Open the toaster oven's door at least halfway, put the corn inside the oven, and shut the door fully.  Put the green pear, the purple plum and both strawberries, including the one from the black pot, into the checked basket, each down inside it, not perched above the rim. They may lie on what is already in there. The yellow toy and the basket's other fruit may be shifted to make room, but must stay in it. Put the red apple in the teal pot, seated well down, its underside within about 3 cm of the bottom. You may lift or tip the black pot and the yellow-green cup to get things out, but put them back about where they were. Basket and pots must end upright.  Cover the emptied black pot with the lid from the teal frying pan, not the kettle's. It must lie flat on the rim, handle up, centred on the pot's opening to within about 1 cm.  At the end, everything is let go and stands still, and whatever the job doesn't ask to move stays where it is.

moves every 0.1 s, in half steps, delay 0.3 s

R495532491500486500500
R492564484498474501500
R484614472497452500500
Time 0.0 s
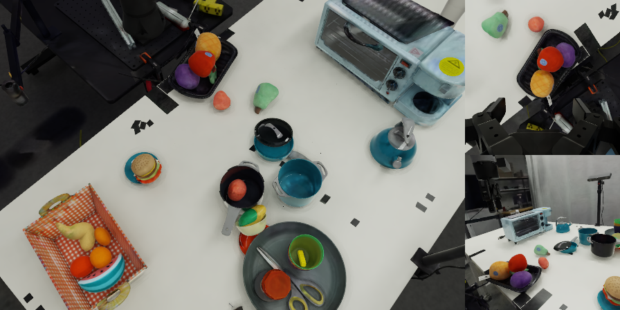C563 R483669451501600503401501489085

R478656461497436500500
R474686454497424500500
R472702451496418501500
R473684458497426503500
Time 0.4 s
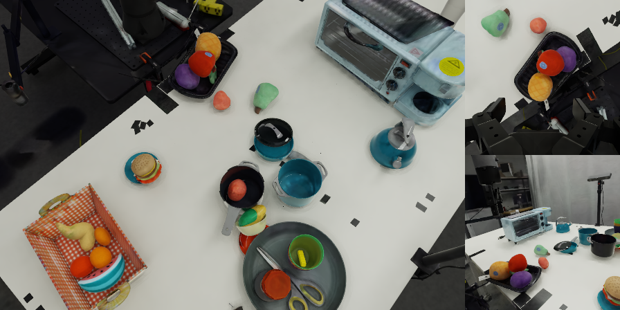C563 R483677448501600502403501476085

R475660464498436501500
R481614477498456501500
R487574487500472500500
R491542495500484500500
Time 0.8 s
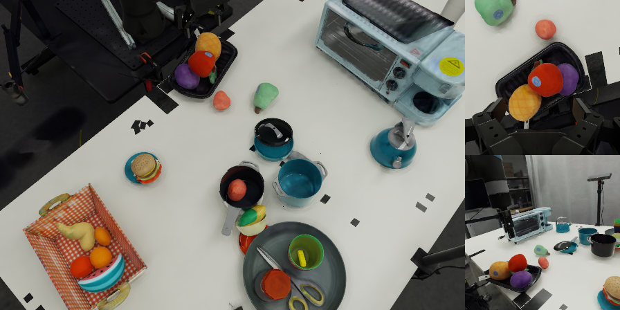C563 R480697443500600500414501449085

R494524499501492502500
R496514501
R497508503
R497506503
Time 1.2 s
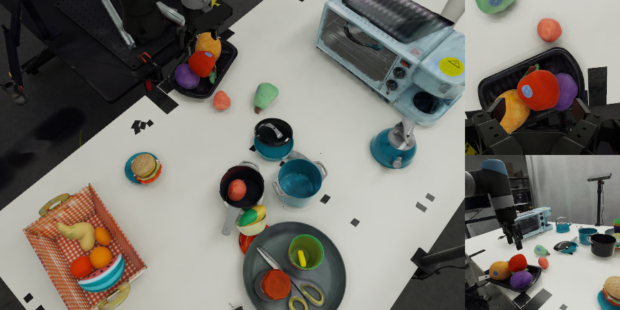C563 R478707440500600499423500437085

R498504504
hold
hold
hold
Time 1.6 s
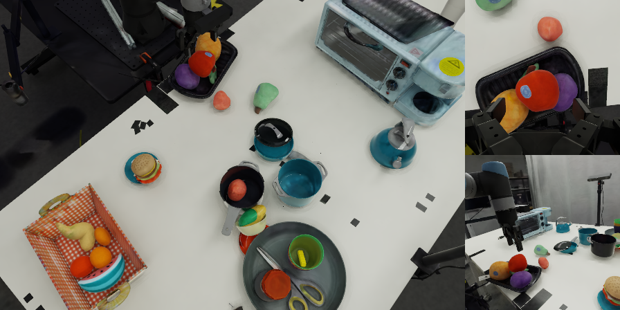C563 R478708440500600500423500436085

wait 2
R502526506
R502554512
R502574512
R502586512499502498500
R501586507
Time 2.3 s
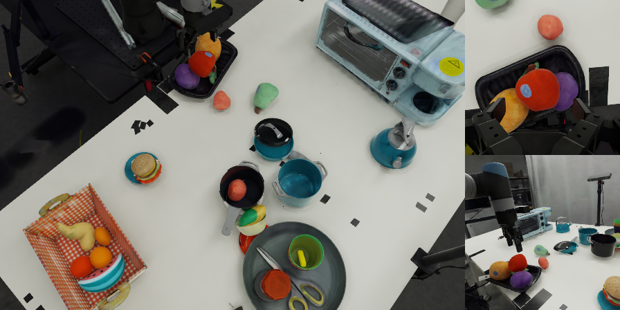C563 R478709441500600500423500436085

R501584504
R501564502
R501542502
R501524502
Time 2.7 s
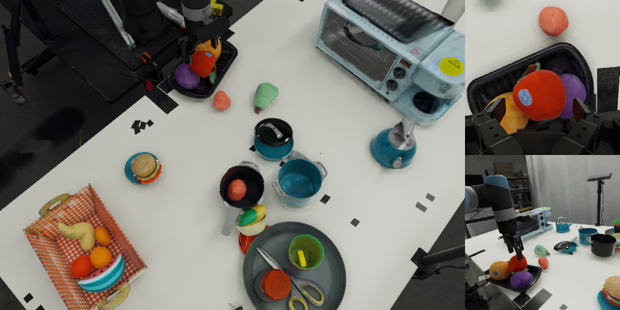C563 R478720442500600500423500437085

R501512502
R503506500500500500460
R502504499500500500460
R502502499500500500460
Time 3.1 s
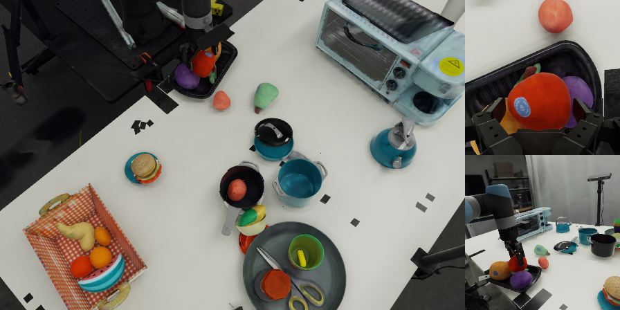C563 R478725442500600500422500437085

hold
R500500500500500500460
R500500500500500500460
R500500500500500500460
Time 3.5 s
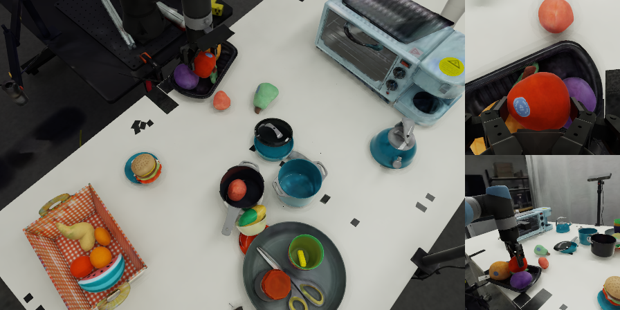C563 R478726442500600500422500437071

R500500500500500500460
hold
hold
hold
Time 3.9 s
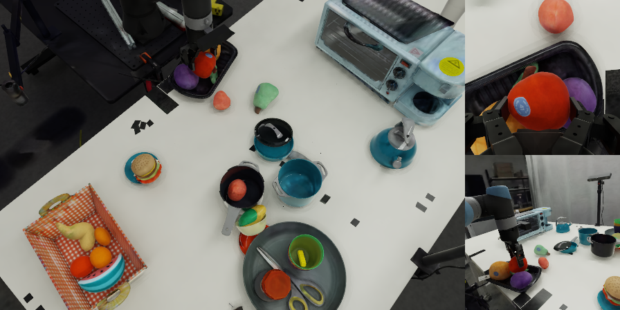C563 R478726442500600500422500437071

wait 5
R502468499
R503438497
R520414471
R538396445
R566412401
R591432365499502498490
R609452337
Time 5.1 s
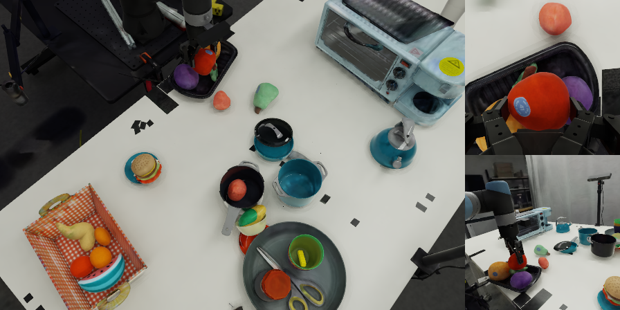C563 R479719441500600500422500437071

R623468320500504500490
R628478310500506500490
R633482306500506500490
R633484303500506500490
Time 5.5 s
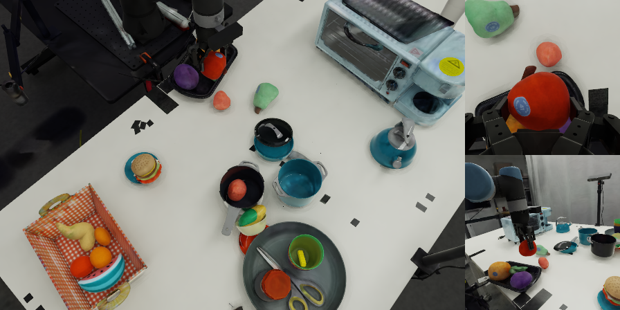C563 R490711425500600500422500438071

R635486302500506500490
R635486302500506500490
R635486302500506500490
R633486303500506500490
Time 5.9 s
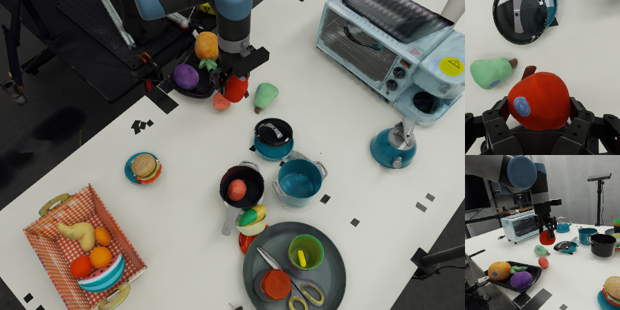C563 R506709402500600500420500439071

R633486303
R630488309500506500490
R628488313
R609490340
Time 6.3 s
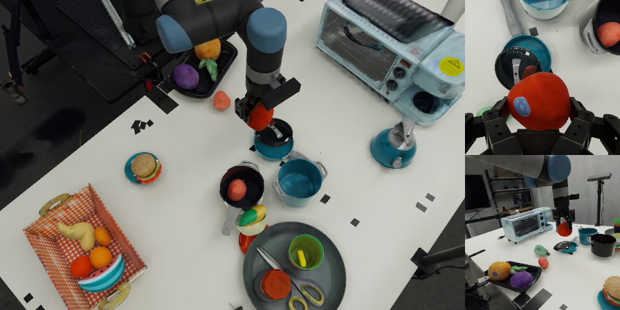C563 R522707378500600500419500441071

R592492366500504500490
R562496409
R539498444
R521498469
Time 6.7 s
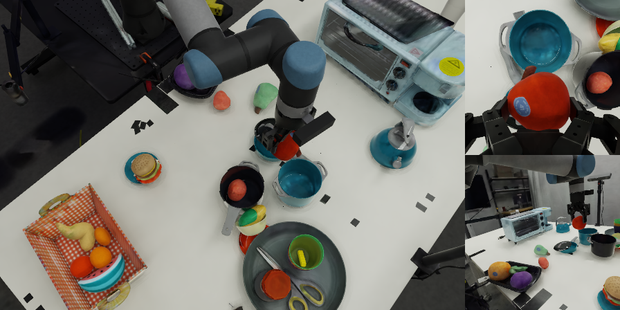C563 R536705357500600500418500443071

R511500485
R505500493
hold
hold
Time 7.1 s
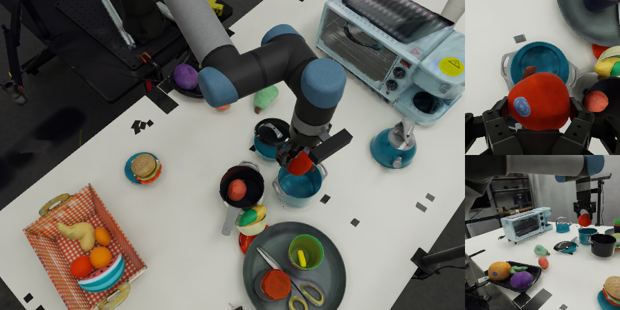C563 R541705350500600500417500444071

R497500505
R497500505
R497498505
R497496503
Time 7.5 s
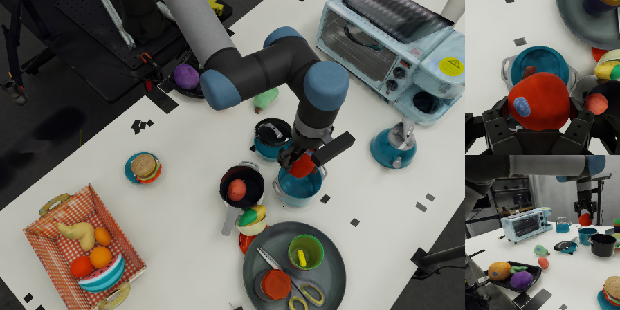C563 R541705349500600500417500444071

R498494501
R500494500
R499494498
R499496498
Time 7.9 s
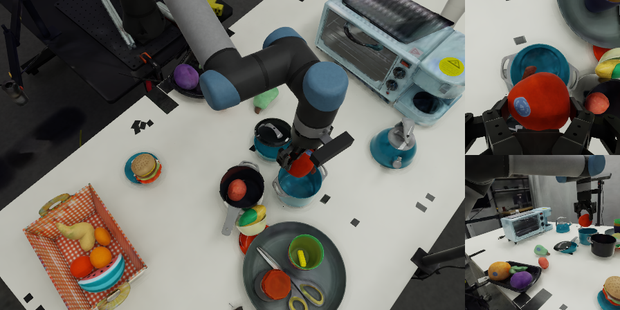C563 R541706350500600501417500444071

hold
hold
hold
hold
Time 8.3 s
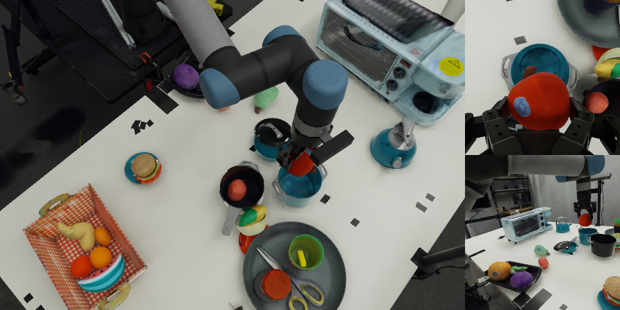C563 R541705350500600500417500444071

R510518484
R520534471
R523558468
R521578472
R516592482
R512600490
R507600496
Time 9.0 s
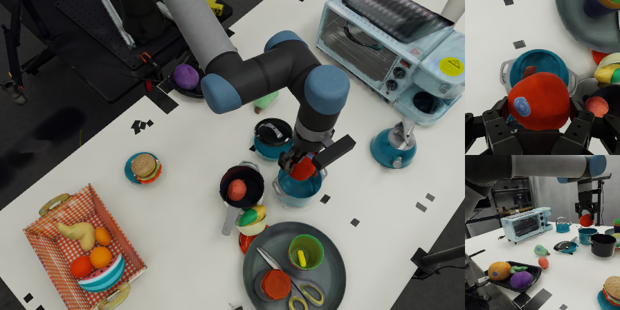C563 R543708347500600500417500444071

R506600501
R504578502
R503558503
R503540503
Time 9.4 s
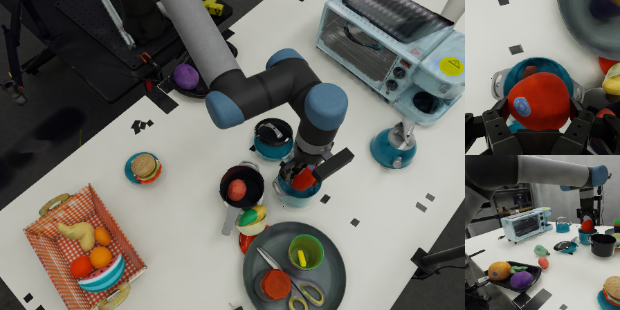C563 R544718345500600500417500444071

R503528503
R501520504
R501518504
R501514504
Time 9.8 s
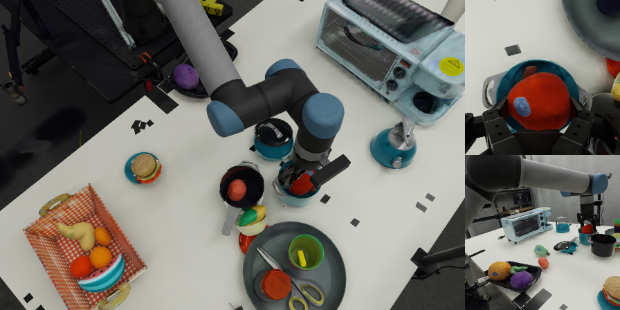C563 R544723345500600500417500444071

R503510503
R503506503
hold
hold
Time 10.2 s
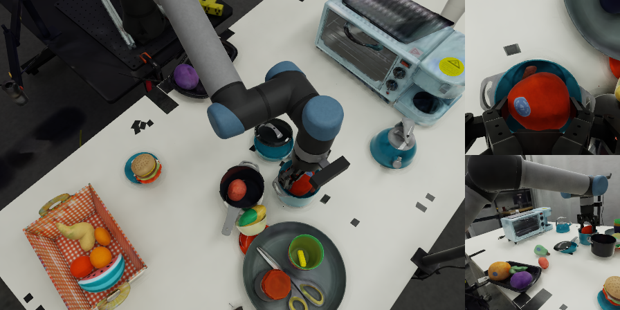C563 R544725345500600500417500444071

hold
hold
hold
hold
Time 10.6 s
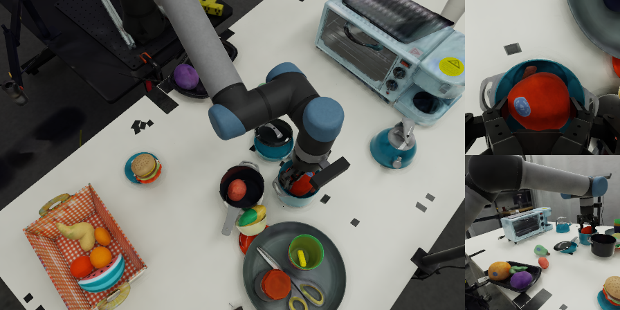C563 R544726345500600501417500444071

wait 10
R499498498499500498514
R499498498499500498510
R499498498500500500510
R500500500500500500510
R500500500500500500508
hold
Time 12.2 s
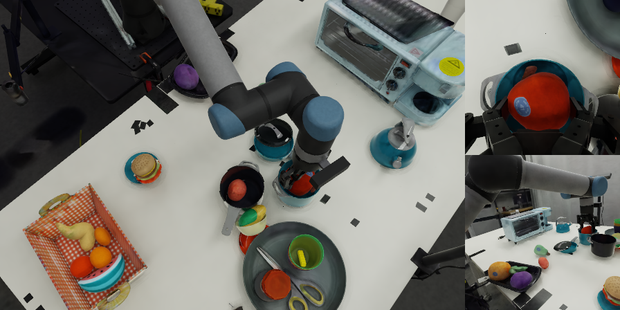C563 R544726345500600500417500444072

hold
hold
hold
hold
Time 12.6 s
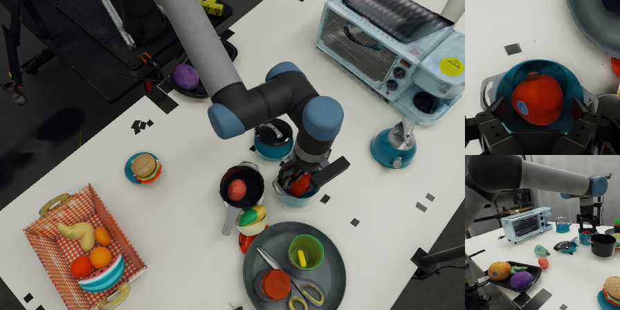C563 R544726345500600500417500444081

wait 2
R500472500
R500442500
R495410519500504500500
R491388539500510500500
R483404577500538500500
R477426607500564500500
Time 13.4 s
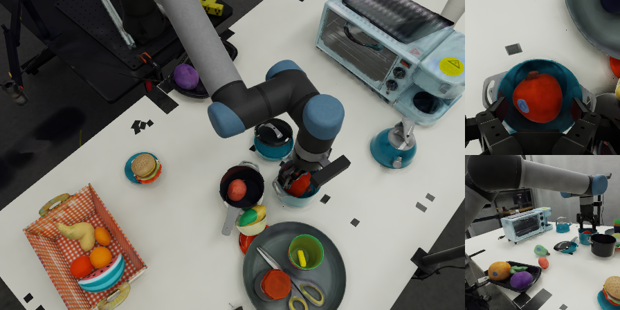C563 R544722345500600500417500444080

R469456648500590500500
R464476678500606500500
R459490701500616500500
R456496716500622500500
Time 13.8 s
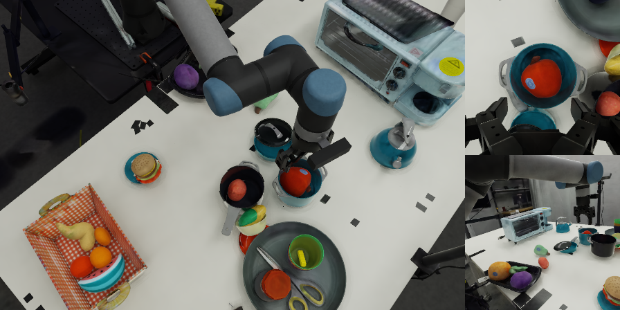C563 R542711354500600500409500459080

R455502712500622500504
R457506705501622502500
R458516691501606502505
R461524681501590502505
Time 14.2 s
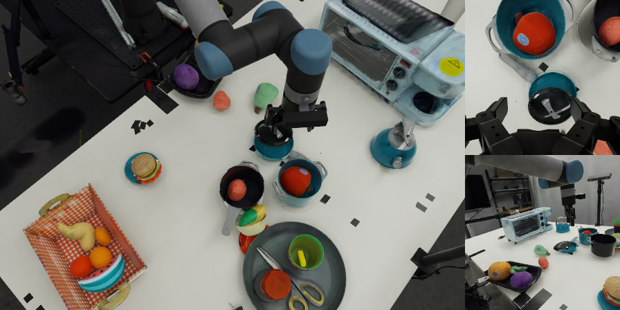C563 R537709378501600500400501506080

R462540677500562500500
R462556677500540500500
R467560655500522500500
R472558632500510500500
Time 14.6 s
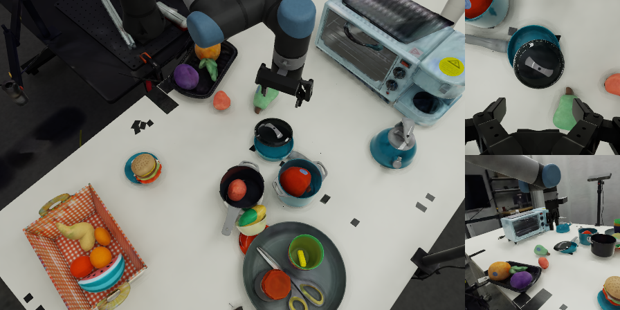C563 R532711401500600500412500547085

R480544592
R486530558
R493518532
R497510518
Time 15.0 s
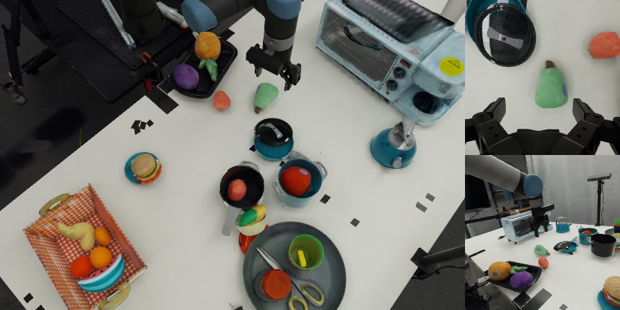C563 R528717418500600500417500555085

R499506508
R499504506
R501502504
hold
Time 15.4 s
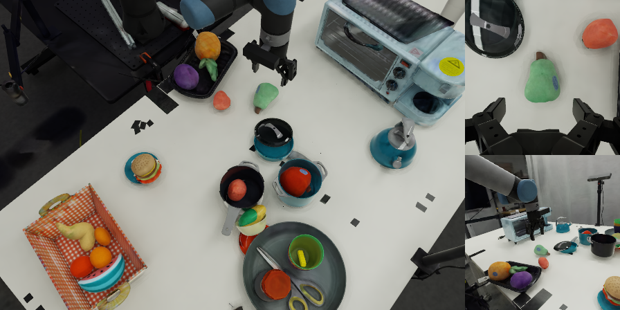C563 R527719422500600500417500555085

hold
hold
hold
hold
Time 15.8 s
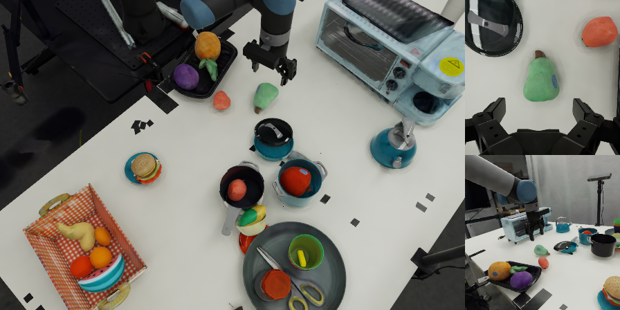C563 R527719422500600500417500555085

R496532498500508500500
R493564498501514502500
R492586496501516502500
R492600496501514502500
R493600498501510502500
R494598499
R494574499
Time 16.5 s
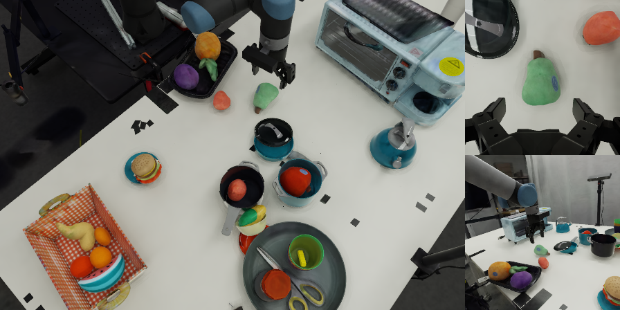C563 R527725422500600500419500559085

R496552498
R496532498
R496518498
R496512498500500500460
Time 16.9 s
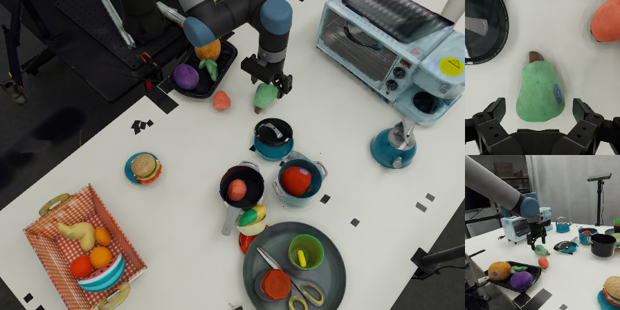C563 R527736422500600500421500561085

R497508500500500500460
R497506500500500500460
R497504500
R499502498500500500460
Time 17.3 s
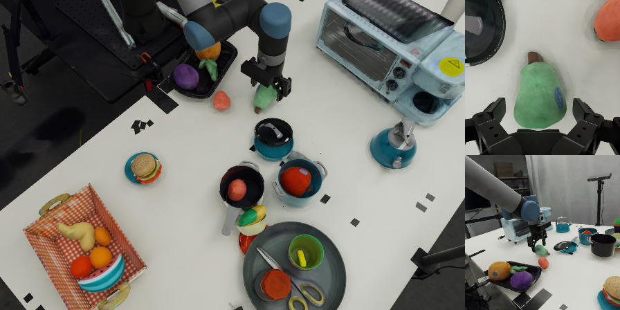C563 R527738422500600500421500561085

R500502500500500500460
R500500500500500500460
R500500500500500500460
R500498500500500500460
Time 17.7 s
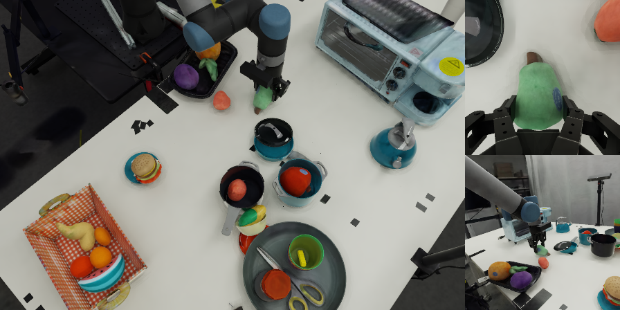C563 R526738422500600500421500561054

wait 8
R502468499
R502436499
R499392496
R495356494
R470346470
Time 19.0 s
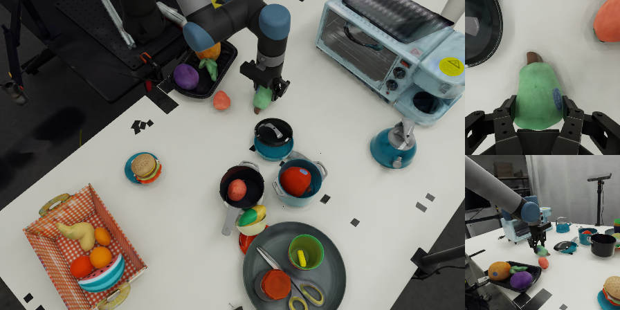C563 R526738422500600500421500561054

R448344450
R410378414
R380410387500502500490
R356440365
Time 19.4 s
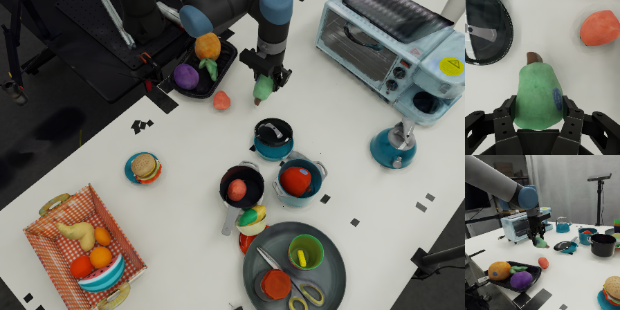C563 R525721420500600500421499561054

R342460351498504501490
R336472343
R330478340497504500490
R329482338
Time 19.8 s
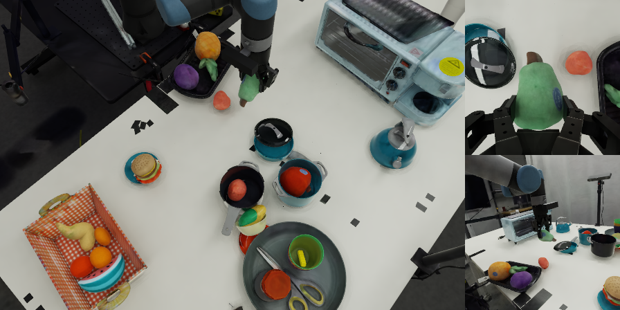C563 R512711409500600501421499562054

R329486338500504500490
R329488338
R329490338500504500490
R326490338
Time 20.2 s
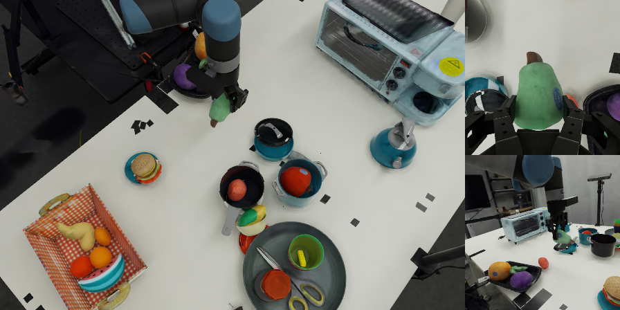C563 R493708390500600500422500563054

R326492338500504500490
R326492338
R326492338502504499490
R328492336
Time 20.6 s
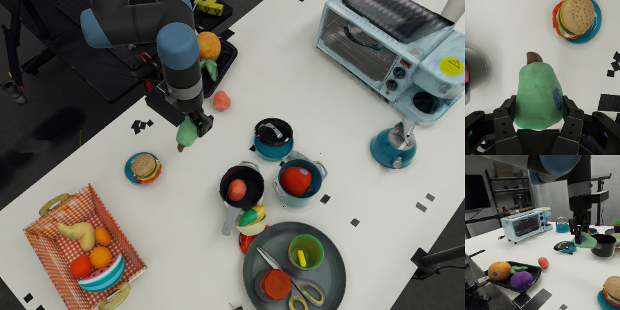C563 R470706368500600500423500564054

R328492336502504499490
R329492338
R329492338500504500490
R329492338
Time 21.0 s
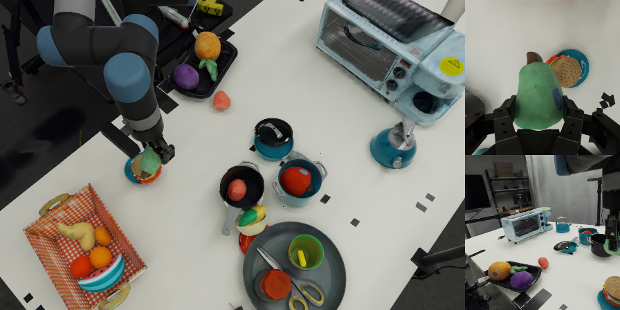C563 R449705348500600500424500565054

R329492338500504500490
R331494341
R335494346
R357496369500504500490
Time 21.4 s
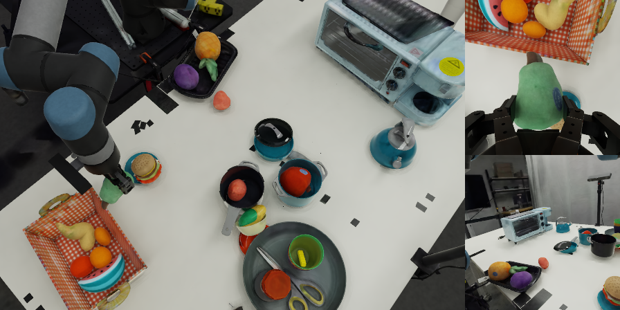C563 R429703329500600500425500567054

R380498389
R417502426
R449504454
R471506475
